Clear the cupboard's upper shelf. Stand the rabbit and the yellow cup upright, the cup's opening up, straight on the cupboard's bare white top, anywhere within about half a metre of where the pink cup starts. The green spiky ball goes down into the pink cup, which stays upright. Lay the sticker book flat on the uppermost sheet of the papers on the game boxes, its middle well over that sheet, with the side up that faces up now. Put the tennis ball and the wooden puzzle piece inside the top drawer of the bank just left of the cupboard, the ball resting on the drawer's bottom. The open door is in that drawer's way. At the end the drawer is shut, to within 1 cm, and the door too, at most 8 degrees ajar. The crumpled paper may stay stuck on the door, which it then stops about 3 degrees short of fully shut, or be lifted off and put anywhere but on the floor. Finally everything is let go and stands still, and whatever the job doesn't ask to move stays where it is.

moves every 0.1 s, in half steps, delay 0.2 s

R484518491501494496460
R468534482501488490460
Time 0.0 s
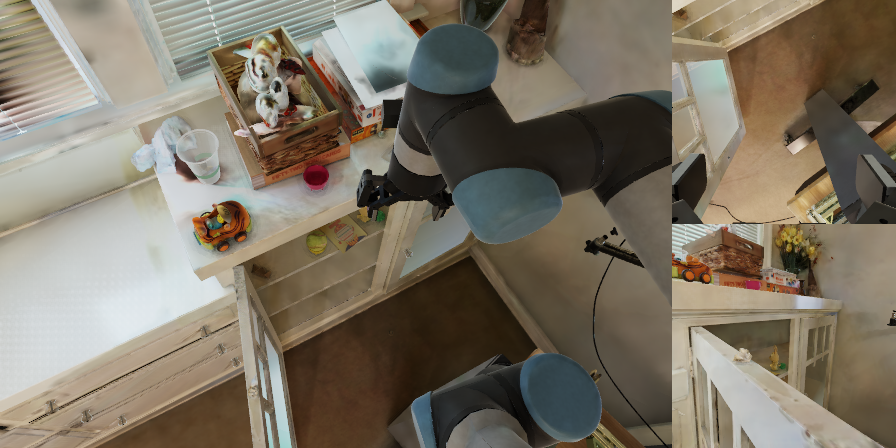C563 R523642330500600501600500501085

R440562468503482484460
R427576462504478480466
R412594455507476477482
R411598453508474475491
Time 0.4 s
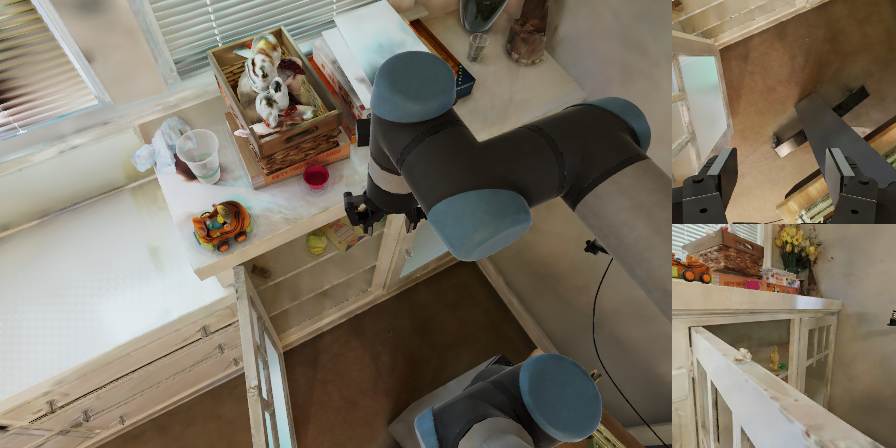C563 R516649327506600503599494509047

R406602452510478477500
R406600452510478477500
R405600454513482479500
R406600455516482479500
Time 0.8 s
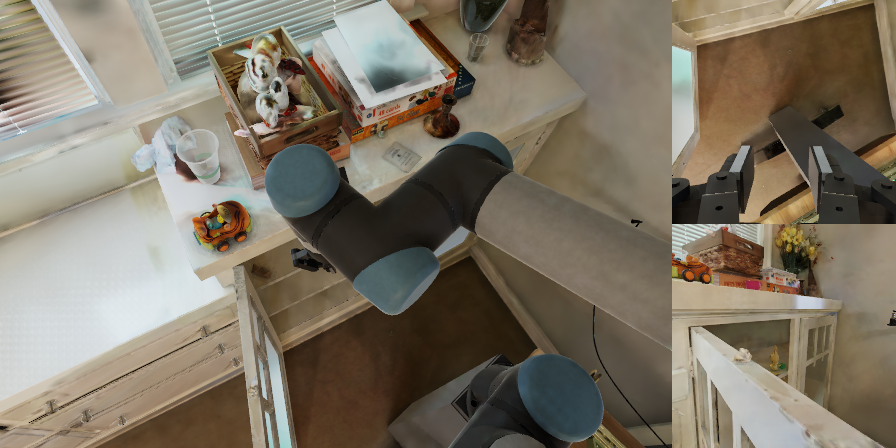C563 R499666319519598511595479523033

R407600458517484483500
R407600458517484483500
R405600459518486486500
R405602459519488487500
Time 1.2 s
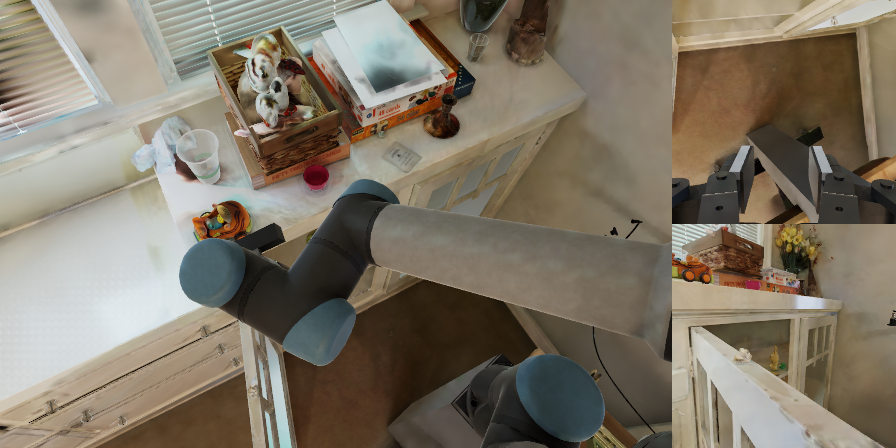C563 R482684311529593523589465530033

R405602462522488490500
R407604463524488491500
R408604465524490494500
R410606463522492496500
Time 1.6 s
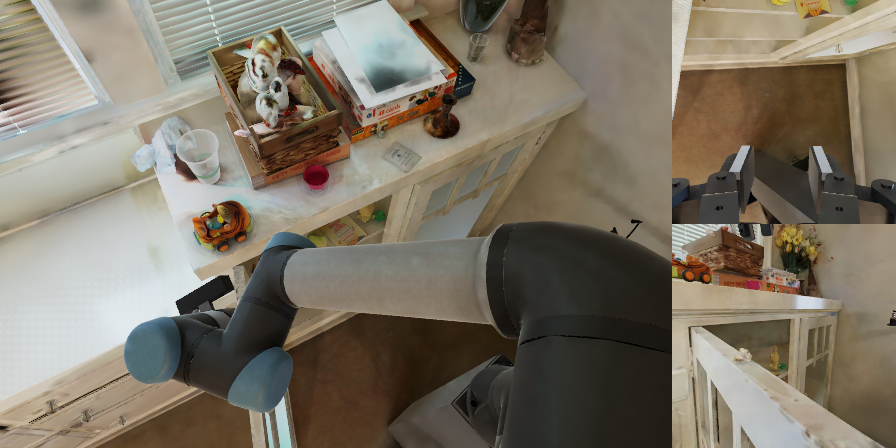C563 R464702304533587537583455532033

R413610466523492499500
R416614469523492501500
R429614475521492503500
R439612478519494503500
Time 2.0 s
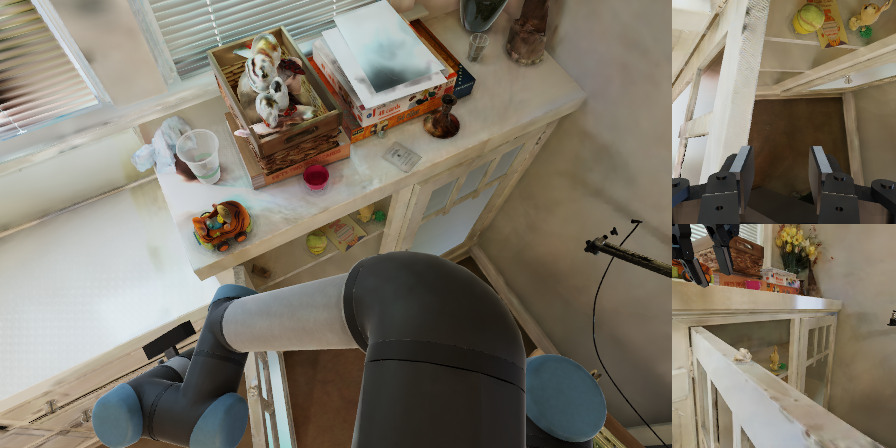C563 R447720298531580551581449530033

R467602487513496501500
R484592494509498502500
R504574501
R510562504
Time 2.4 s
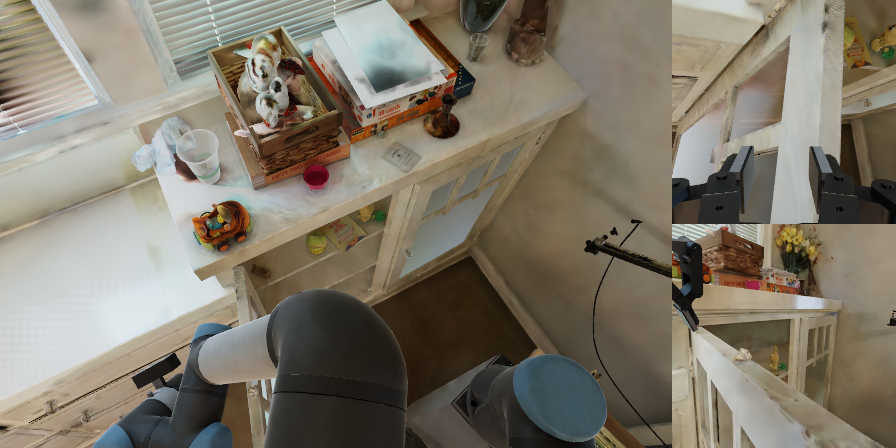C563 R437739295528574561581448527033

R511536502
R510518501
R506506500
R506506500
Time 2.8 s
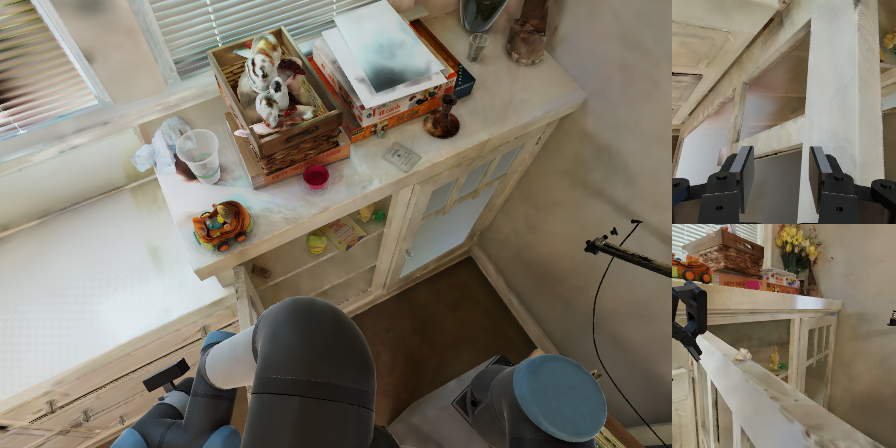C563 R437748295527574562581448527033

R506506500
R506504500
R504504501
hold
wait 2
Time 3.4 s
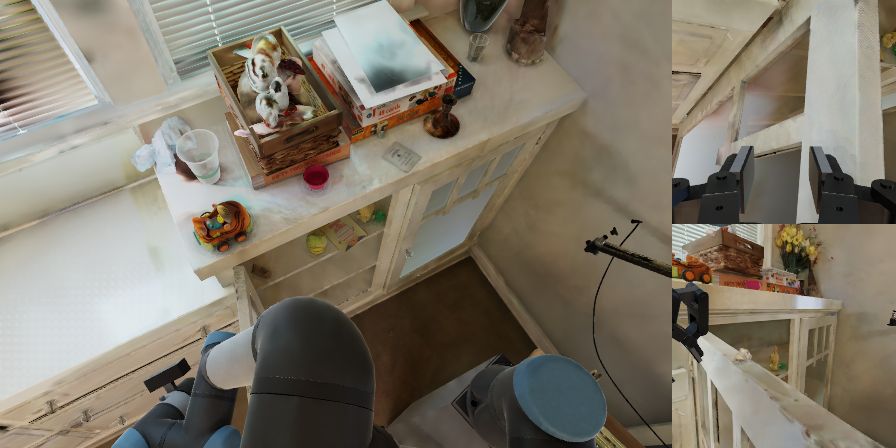C563 R438749295527574562581448527033

hold
R507500501
R514502502
R519500503
R517498505
R519494506
R520494507
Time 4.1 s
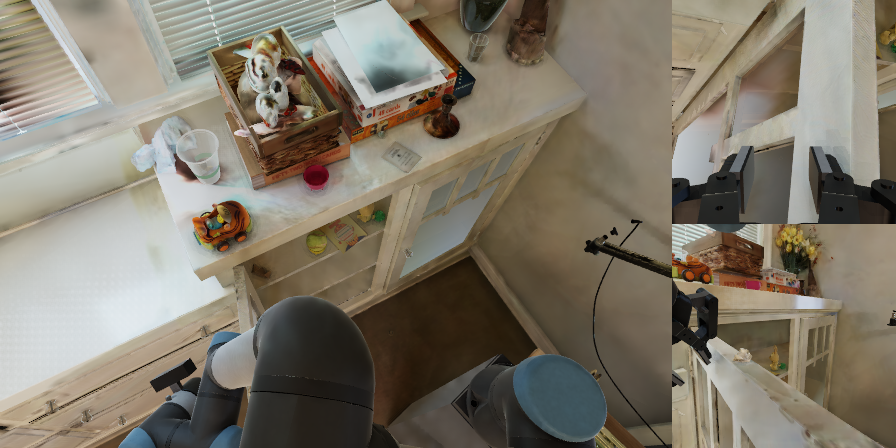C563 R441750296528574562581447527033

R532492509
R539492513
R553494515
R562496517
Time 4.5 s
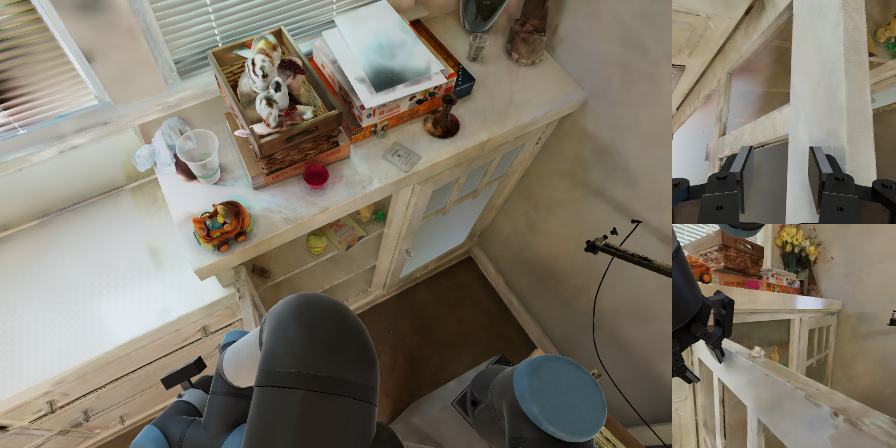C563 R446750297528574562581447527033

R567496524
R564494533
R553492536
R546492535
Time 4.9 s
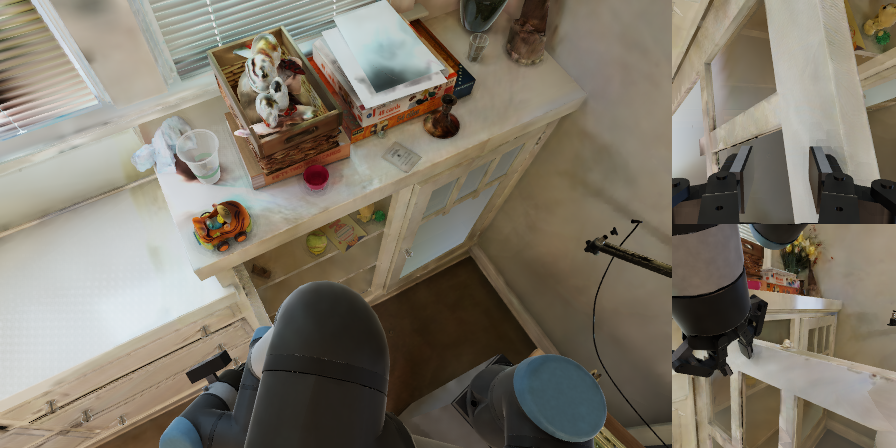C563 R458751300528574562581447527033

R535494530
R530494526
R522496517
R519496512
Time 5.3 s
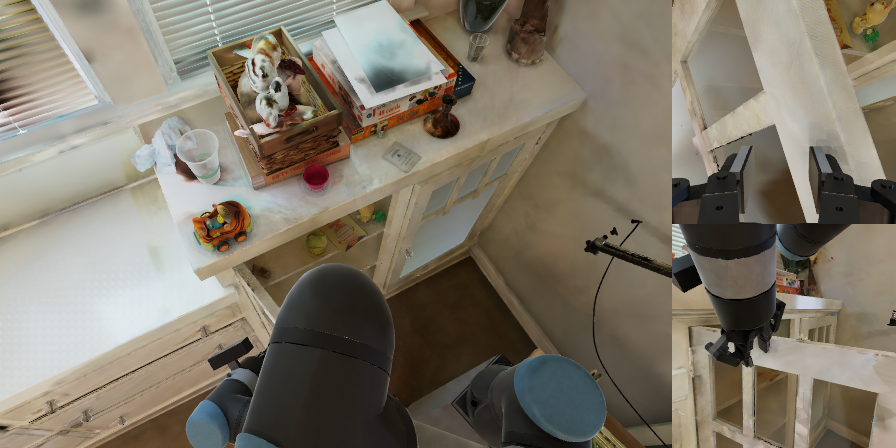C563 R467751306528574562581447527033

R508496507
R502496504
R496496502
R496496502
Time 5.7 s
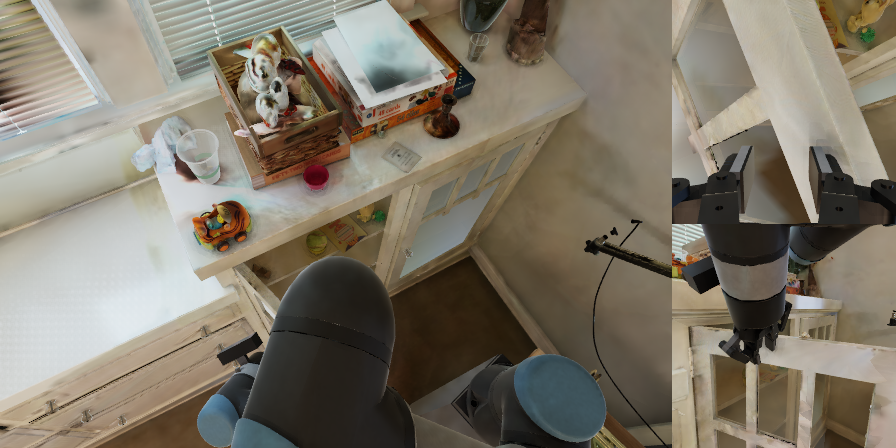C563 R470751308528574562581447527033

R496496502
R496496502
R497498500
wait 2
R478498486
R456498472
R428512463499498502500
R417526467500496503500
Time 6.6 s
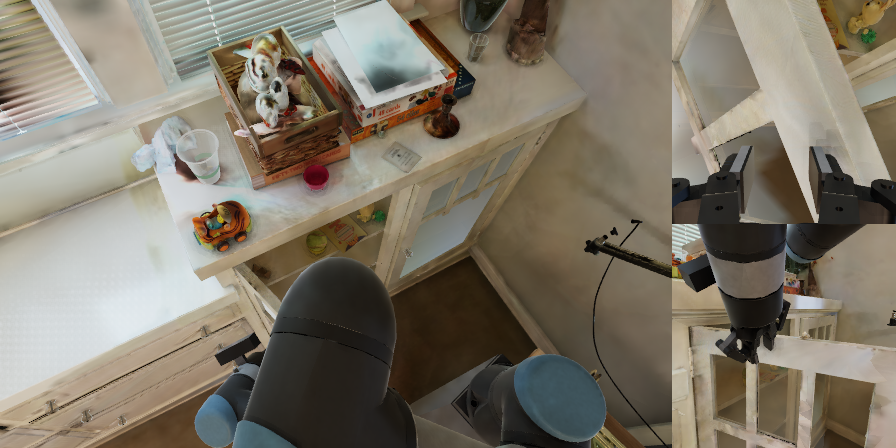C563 R468750307528574562581448527033

R401554477499492507500
R391572484499490510500
R386590493501486511500
R389596496504484511500
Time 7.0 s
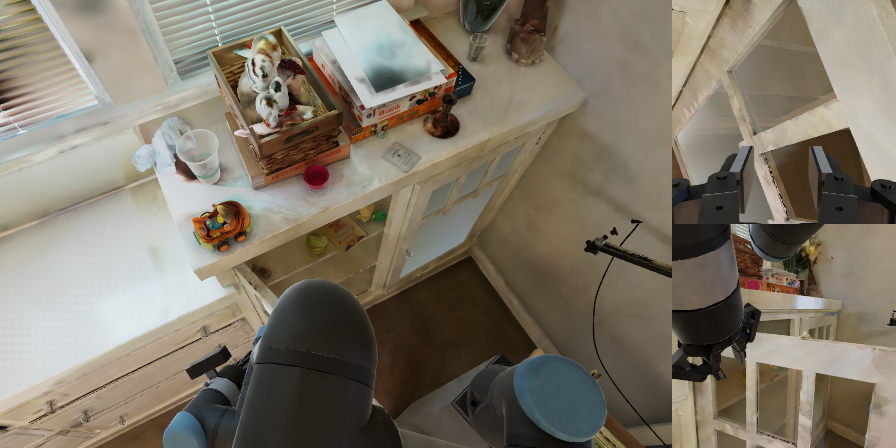C563 R451755302523575563582451529033

R392602501508480515500
R397606502511478515500
R400606505517478517500
R406608507520478517500
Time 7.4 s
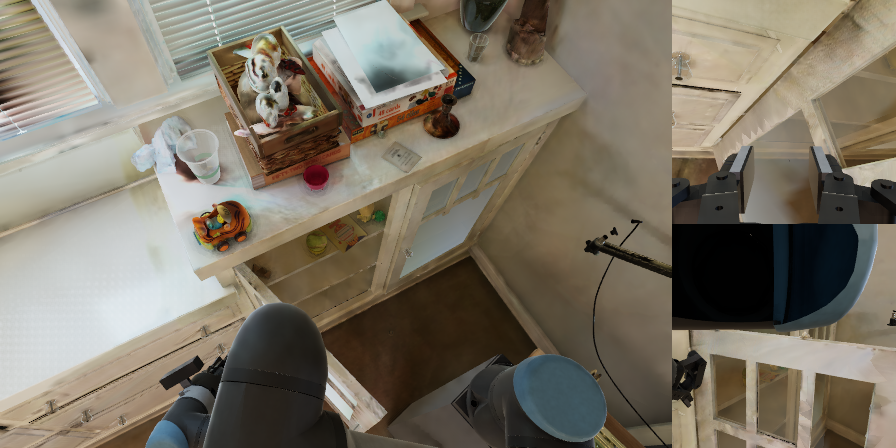C563 R430772302509574567583457536033

R422600513522480517500
R437594517524482516500
R462578531518490510500
R479570542510494506500
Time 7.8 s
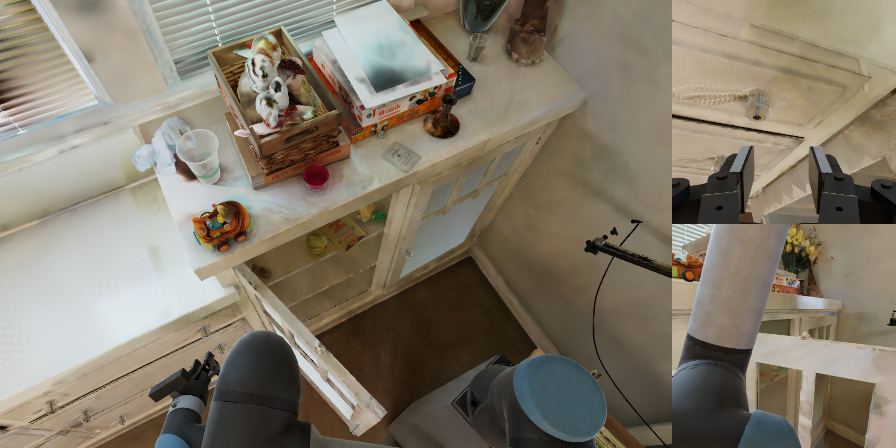C563 R413789305491565576582462542033

R493556547
R497548543
R503530524
R505518510
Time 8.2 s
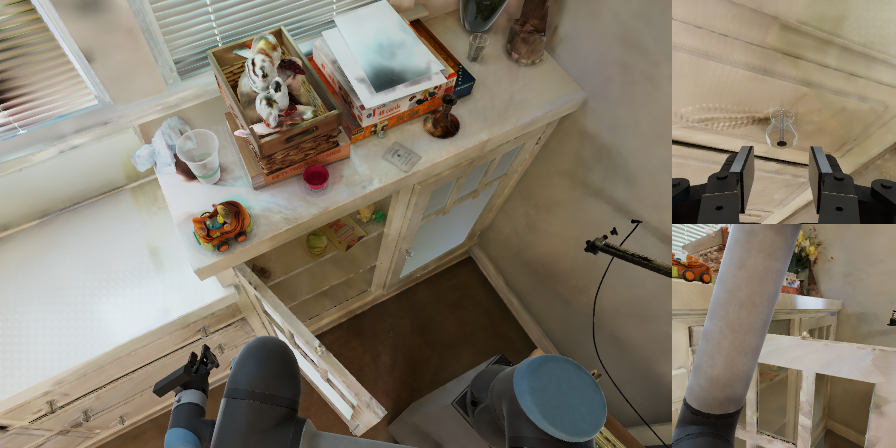C563 R407798311485559579583463543033

R507510498
R507510498
R504508498
R503506500
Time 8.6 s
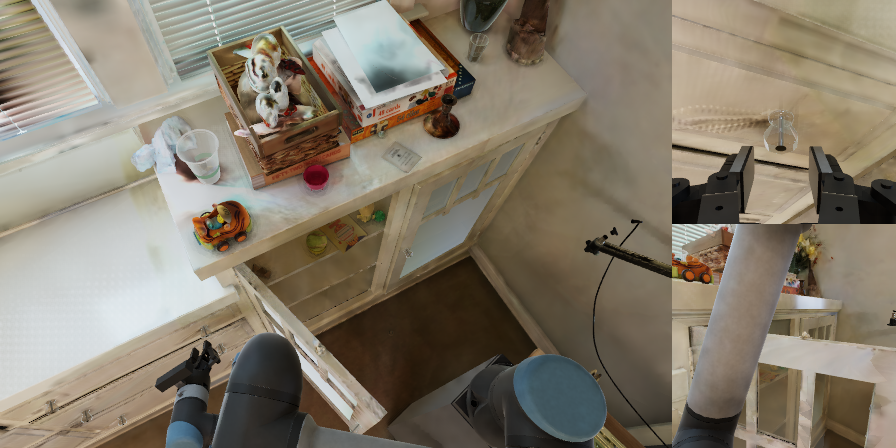C563 R407801315486559579582463543033

hold
hold
hold
hold
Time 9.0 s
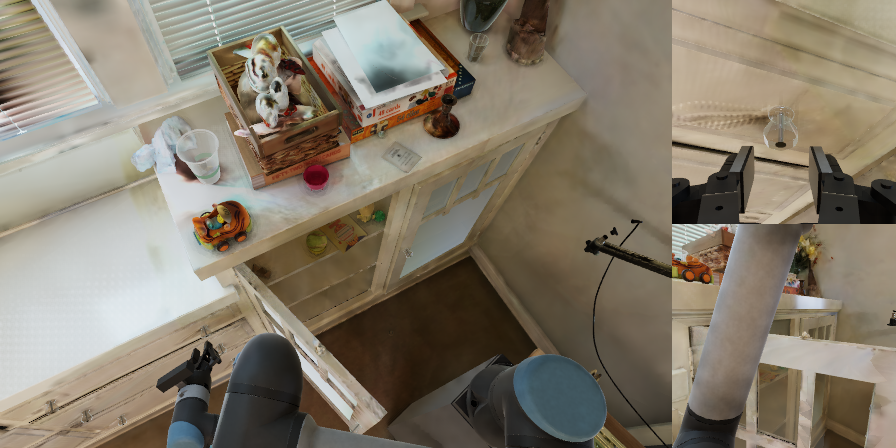C563 R408802314486559579582463543033

R495516517
R491530535
R490542547
R492540549
R491532540
R494524532
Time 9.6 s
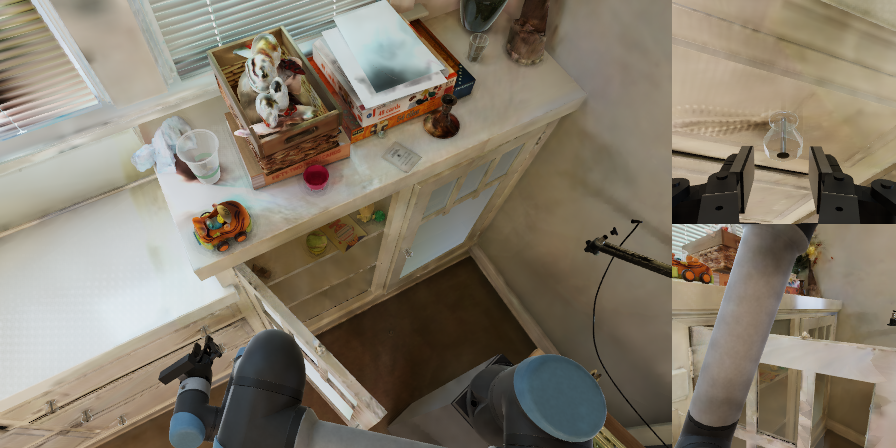C563 R406807320486560579582463543033

R496516523
R497514519
R498506511
R499502504
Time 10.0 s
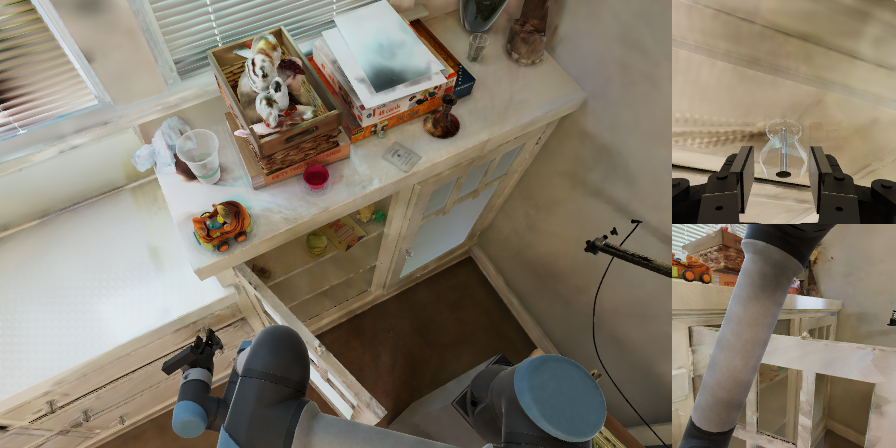C563 R405812326486560579582463543033

hold
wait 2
R499498502500500500492
R500498503500500500492
R499498502500500500493
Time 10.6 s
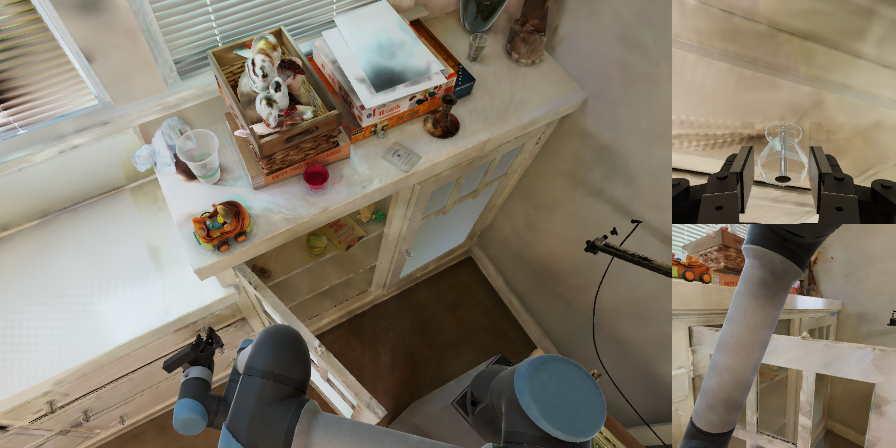C563 R405813327486560579582463543032

R504492498
R500500500
R500500500
R504498501
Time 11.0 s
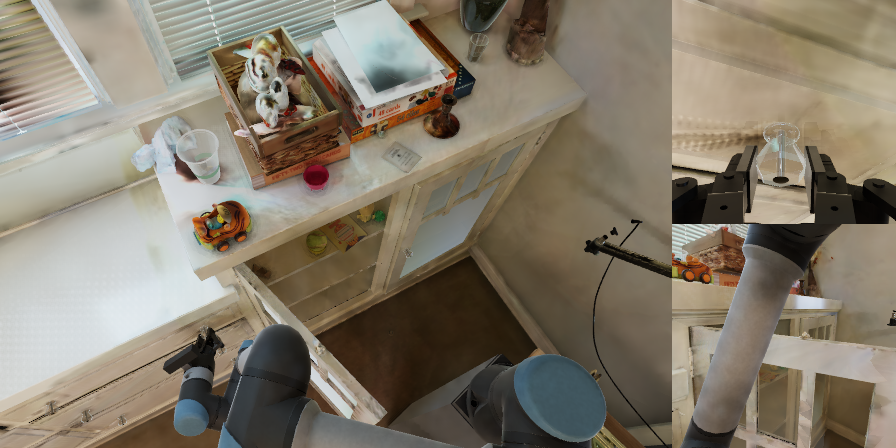C563 R406813326486559579582462543027

R500500500
hold
hold
hold
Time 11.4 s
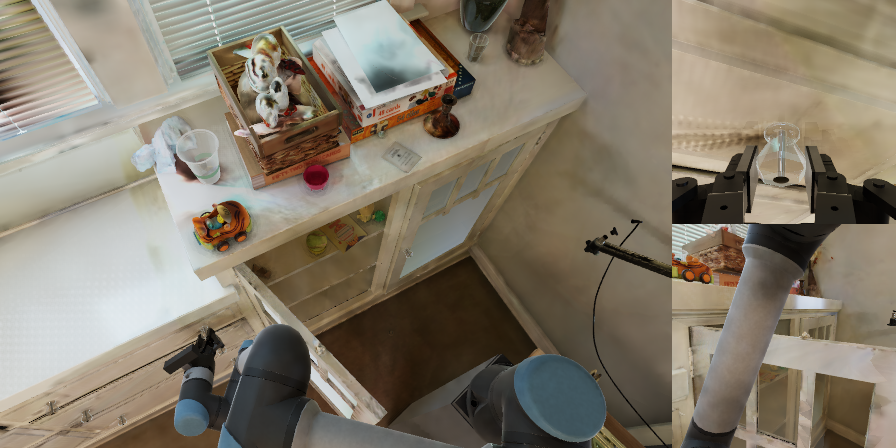C563 R406813326486559579582463543027

hold
R504498493
R509498484
R518500468497502497500
R524500457491504495500
R534500437482508490500
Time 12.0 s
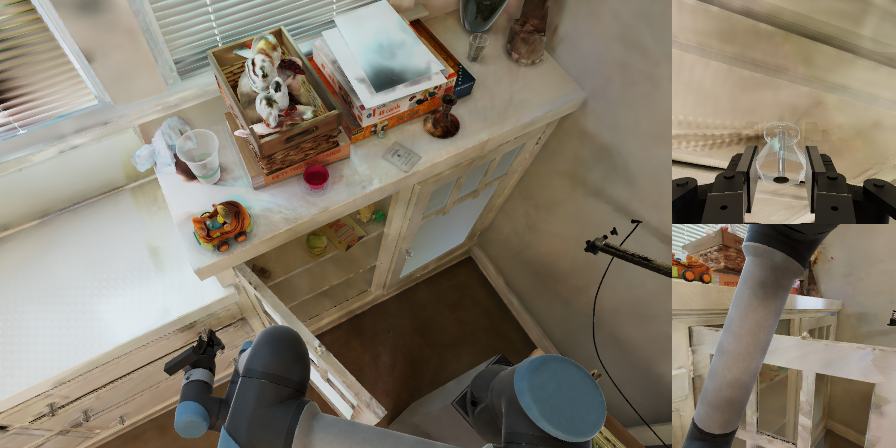C563 R407813325486560579582463543027

R541500424475512486500
R552502407469516484500
R556504400466516481500
R555504402466516481500
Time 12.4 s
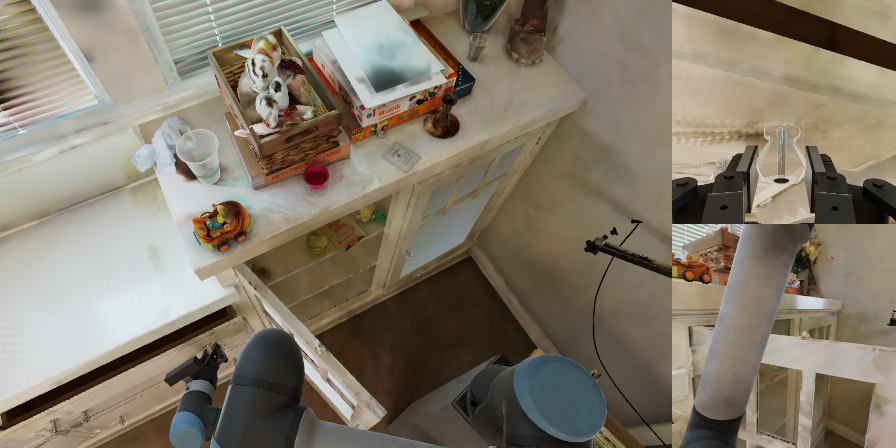C563 R413812313494569572582462543027

R552504407468514482500
R547504419472512486500
R542504425475510486500
R534504440482508490500
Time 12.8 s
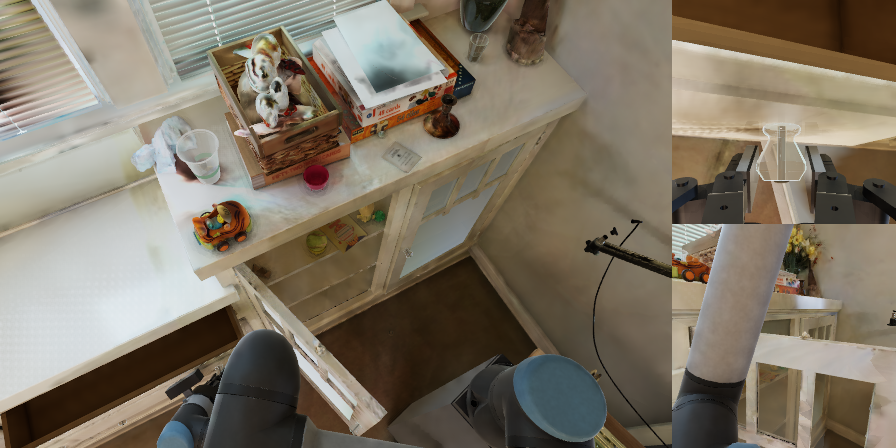C563 R421812297508582557582462543027

R531504450488506492500
R523504462494502498500
R519504469
R513504482
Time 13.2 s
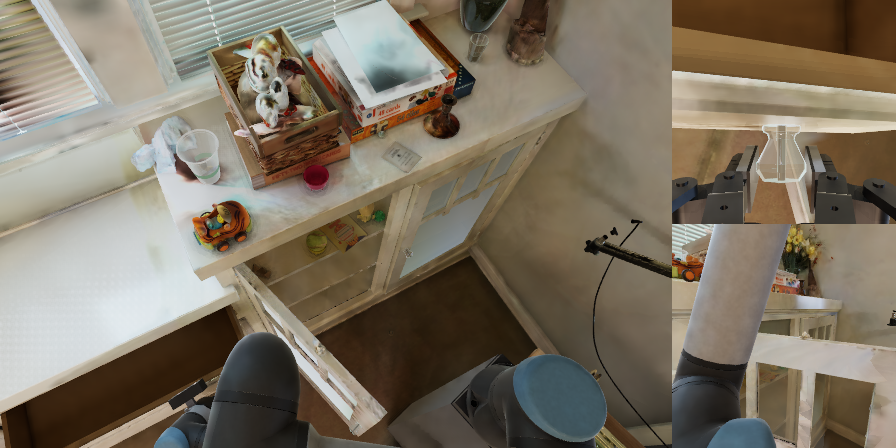C563 R426812287515586548582462543027

R511504488
R507504492
R507504492
R507504495
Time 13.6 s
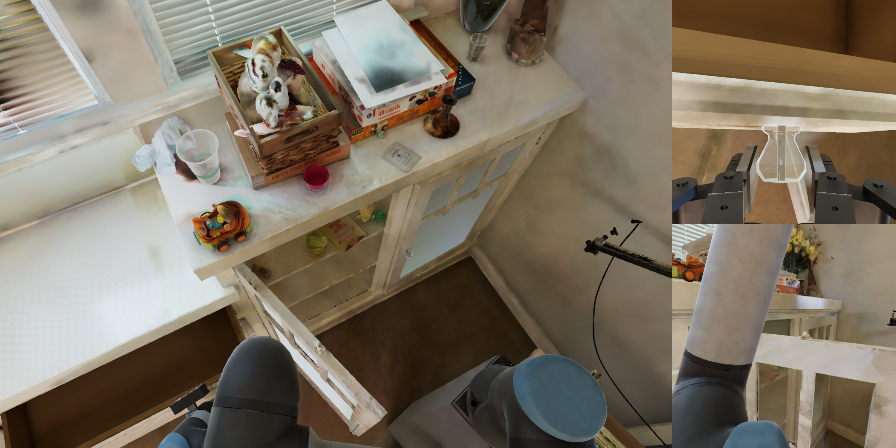C563 R427812285515587548582462543027

R507504495
R505504494
R505504494
R507504495498502499540
R507504495498502499540
R505490494498500499540
R504476495498500499540
R501454498500500500531
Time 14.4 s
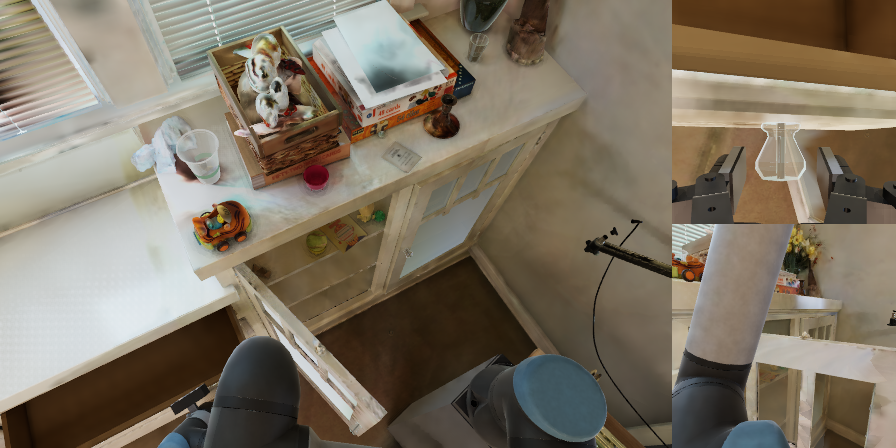C563 R428813285516587547582462542048

R498442499500500500518
R496440499500500500505
R494448500
R494468500
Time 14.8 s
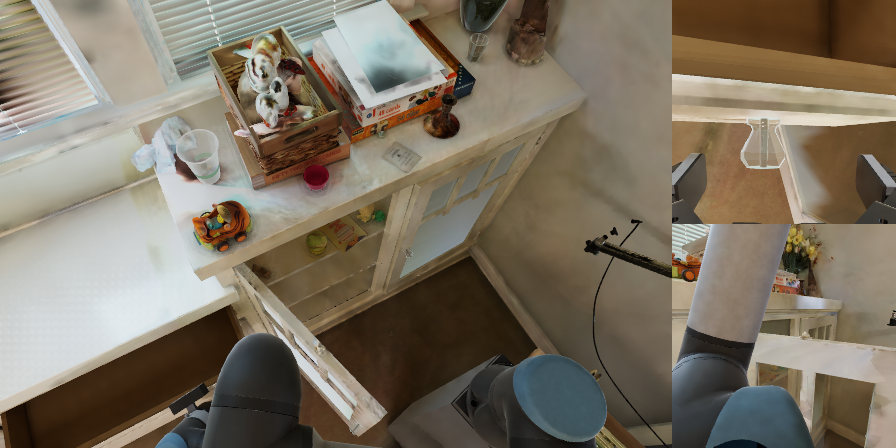C563 R429806284516587547582462543085

R494482500
R494492500
R494492500
R496494502
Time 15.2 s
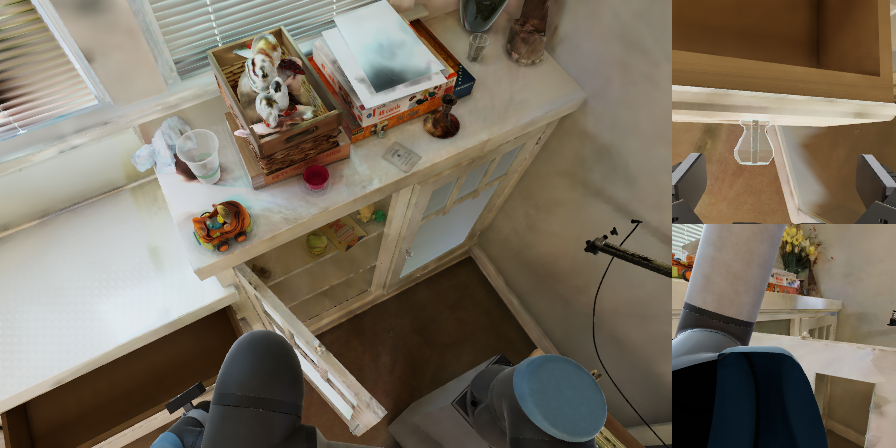C563 R429801284517587547582461543085

R497496500
hold
hold
hold
